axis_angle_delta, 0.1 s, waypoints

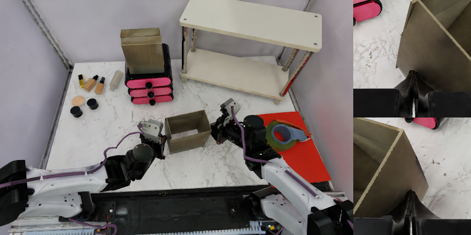R 272 -134 150, 66 70 -26, 68 -71 -20, 0. L 232 25 148, 86 -42 -27, -41 -91 11, 0. Camera -101 -35 858, 51 2 -86, 0 -100 -2

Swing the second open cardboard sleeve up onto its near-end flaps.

right position: 0.1 0.3 1.5; rotation: 0.20 -0.89 0.42 10.8
left position: 0.8 -1.1 2.0; rotation: -0.26 -0.91 0.33 9.7
